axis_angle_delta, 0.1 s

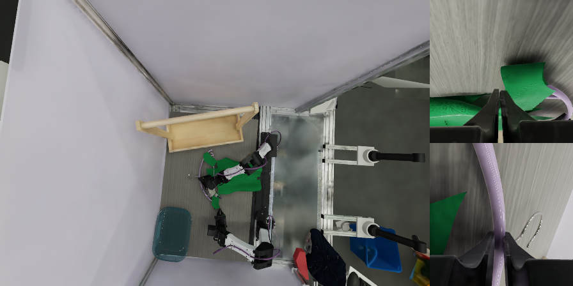R 488 -7 20, 70 34 -63, 62 15 77, 10. L 322 211 47, 3 -22 -98, 99 14 0, 0. Camera 388 -219 1258, 0 -6 -100, -100 -7 0

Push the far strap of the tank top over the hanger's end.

right position: -0.2 0.2 -0.2; rotation: -0.56 0.35 0.75 0.5; gripper: 0.0
left position: 0.2 -0.5 -1.5; rotation: -0.94 0.21 0.26 0.9
